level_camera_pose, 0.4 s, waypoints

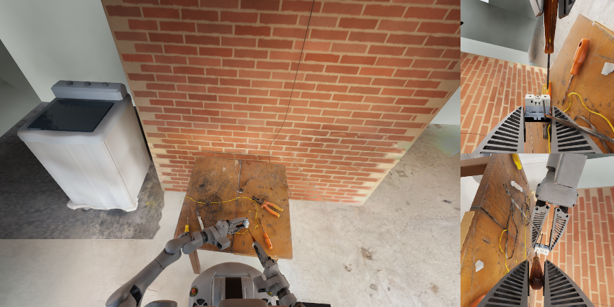R 153 1142 471, -36 21 91, -7 -98 20, 23. L 94 1159 605, 83 28 47, -15 94 -30, 39. Camera 1293, 1 71 70, 100 -2 0
R538786368464521591493402520023 L523790401583528547485594470039

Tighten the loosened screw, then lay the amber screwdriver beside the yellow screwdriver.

R538785368464521591493402520013 L523790401584529547485594469029
